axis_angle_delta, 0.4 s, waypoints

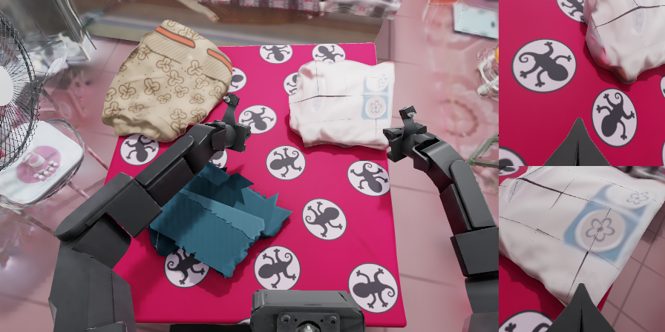R 586 -313 96, 76 33 -55, 45 -89 8, 0. L 574 68 94, 50 -55 -66, -45 -82 35, 0. Camera 85 44 849, 46 2 -89, 3 -100 -1

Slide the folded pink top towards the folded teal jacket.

right position: 2.1 -6.1 -0.4; rotation: -0.27 -0.65 -0.71 3.0
left position: 4.4 -4.4 -0.9; rotation: 0.42 -0.84 -0.33 9.1
